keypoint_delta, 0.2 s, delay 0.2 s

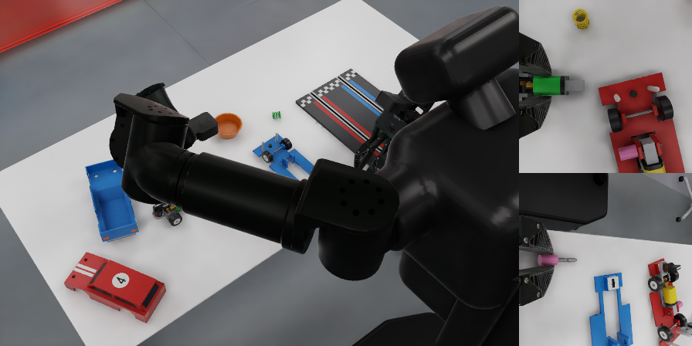R 228 1157 917, -54 74 -41, -60 0 80, 13. L -196 1145 829, 6 100 4, 60 0 -80, 26. Camera 1170, -1 78 62, 100 1 0

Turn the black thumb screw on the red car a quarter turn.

R514483510508500489491500512 L511474498498500505503500497
